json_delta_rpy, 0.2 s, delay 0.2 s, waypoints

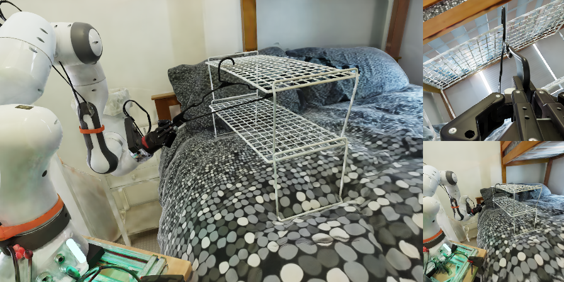R 498 -93 179, 30 -80 51, -69 -56 -47, 8. Camera -229 -558 490, 82 39 -43, 37 -92 -12

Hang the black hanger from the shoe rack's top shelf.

{"arm": {"position": {"x": 19.4, "y": -8.1, "z": -0.3}, "rotation": {"roll": 0.4, "pitch": 1.3, "yaw": 1.0}, "grip": 0.00}}
